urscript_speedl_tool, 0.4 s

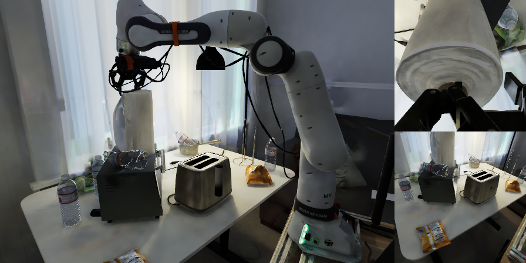R -286 90 953, -20 91 36, -89 -1 -46, 55. Camera 567, 0 26 97, 100 0 0

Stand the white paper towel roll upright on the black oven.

speedl(in_tool([0.029, -0.027, -0.091, 0.02, 0.00, -0.01]), a=5)
rq_move(34)
